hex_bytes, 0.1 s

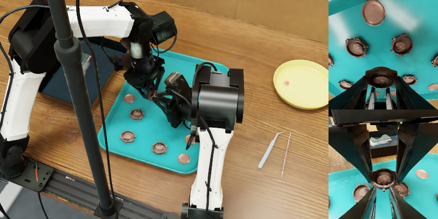R -18 932 719, -78 26 57, 59 2 81, 14. L -42 923 739, 13 98 -12, 59 2 81, 37. Camera 999, 0 81 59, 100 0 0

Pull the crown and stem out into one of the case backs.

80F8027FC800800800D94800800800800800800BA6
